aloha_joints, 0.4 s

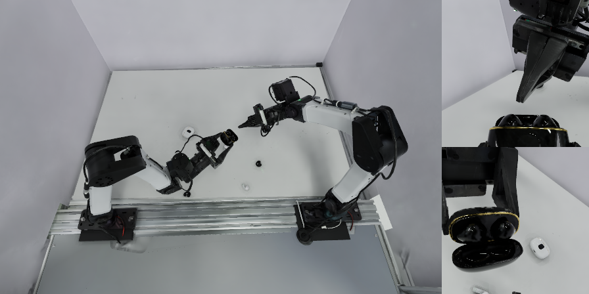R joints 28 97 61 -15 -60 -77, 275 -92 186, -12 92 -38, 82 31 48, 0. L joints -69 115 38 84 -19 15, 221 -26 175, 64 -76 11, -73 -64 -23, 54. Camera -197 -12 876, 49 0 -87, -3 -100 -2
[-1.200, 2.014, 0.661, 1.472, -0.340, 0.262, 0.57, 0.485, 1.684, 1.071, -0.259, -1.044, -1.348, 0.00]

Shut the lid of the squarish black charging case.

[-1.200, 2.014, 0.661, 1.472, -0.340, 0.262, 0.45, 0.456, 1.726, 1.034, -0.191, -1.111, -1.314, 0.00]
